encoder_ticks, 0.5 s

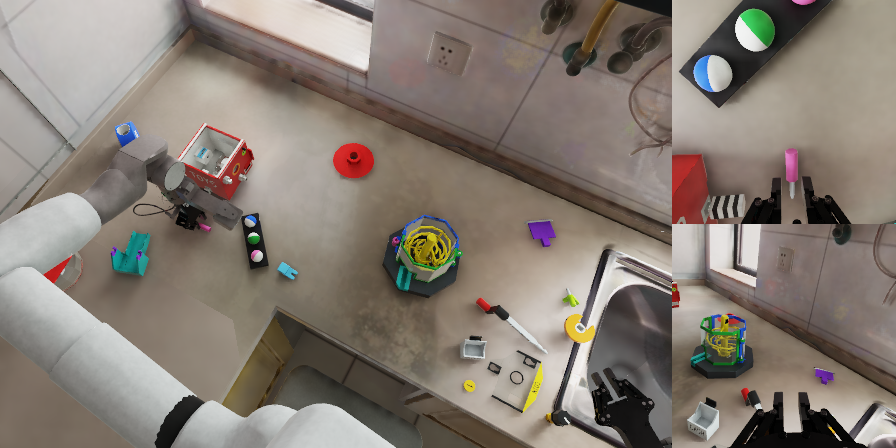R joints 102 114 -123 -108 64 -23 42, 381 -338 212, 70 70 -12, 71 -69 14, 14. L joints 27 107 2 -88 -18 -1 -61, 338 526 36, 0 -1 -100, -100 -4 0, 19. Camera 99 26 1024, 36 19 -91, 47 -88 0
3214,3340,645,823,2778,1790,2529,14,2361,3269,2072,1043,1846,2031,1356,19

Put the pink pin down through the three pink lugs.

3214,3340,645,823,2778,1790,2529,14,2455,3262,2016,1059,1853,2033,1391,16
